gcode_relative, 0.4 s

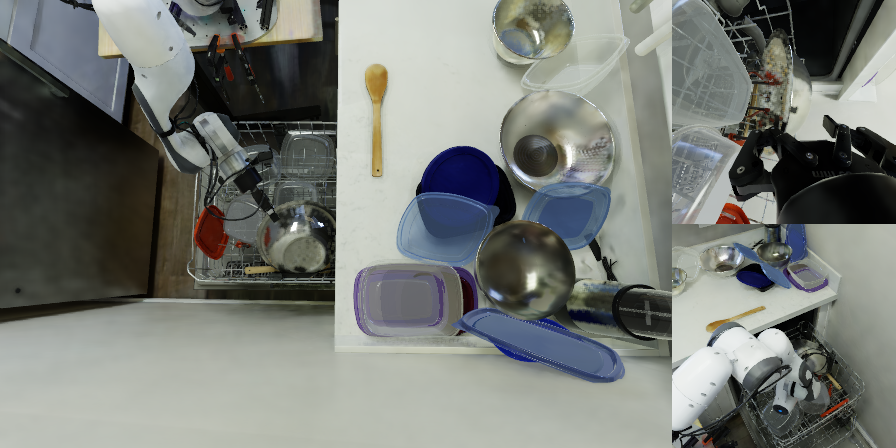R 684 167 -180, 81 50 -30, 25 16 96, 77. Camera 859 327 752, -15 2 -99, 9 100 0

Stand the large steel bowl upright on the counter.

G91 G1 X10.3 Y6.9 Z13.5 A1.9 B-3.3 C-0.3 S39.9
